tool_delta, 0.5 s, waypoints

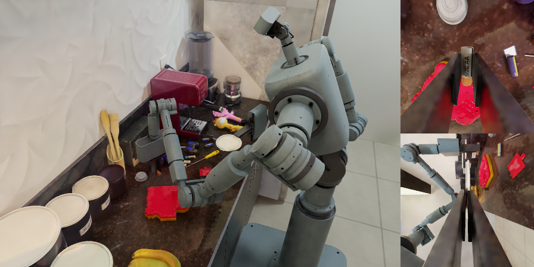R 167 788 1138, -73 8 -68, 5 100 6, 2. L -185 867 995, -4 100 3, 74 1 67, 13. Camera 948, 0 56 83, 100 0 0

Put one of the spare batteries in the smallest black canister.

R500500500500500500498 L574356443511522487487
